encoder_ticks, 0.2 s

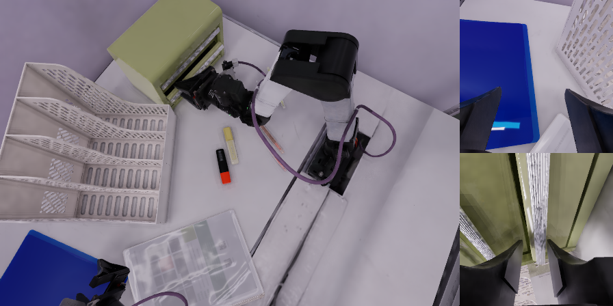R joints 13 117 37 64 20 95, 473 -216 77, 96 -11 -26, -26 3 -97, 33. L joints 4 86 12 63 2 -7, 359 320 96, 98 2 -19, 5 -99 12, 87. Camera 150 21 736, 14 -21 -97, -85 -53 -1
2197,3374,2472,2773,2271,3131,33,2090,3023,2182,2766,2074,1971,87

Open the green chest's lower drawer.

2191,3376,2483,2757,2260,3129,0,2090,3023,2182,2766,2074,1971,87
